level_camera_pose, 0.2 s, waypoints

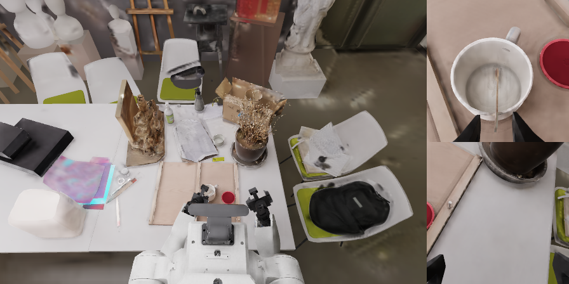R 261 1318 537, -1 60 80, 89 -37 29, 89. L -40 1450 584, 35 70 62, 87 -1 -49, 26. Camera 1552, 1 82 57, 100 -1 0
R565830384499560580589463529089 L490862396535570562587499451026

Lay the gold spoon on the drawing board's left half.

R566829384 L490863396535569563587500451021
